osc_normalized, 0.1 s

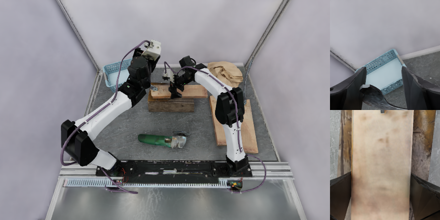R 435 0 118, 4 72 -69, 100 -1 5, 81. L 447 136 377, 100 4 2, 4 -90 -43, 53. Camera -113 13 855, 49 3 -87, 1 -100 -3

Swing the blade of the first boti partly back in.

[0.000, 0.000, 0.000, 0.000, 0.000, 0.000, 0.08, -0.001, -0.057, 0.002, 0.047, 0.003, -0.003, -0.20]
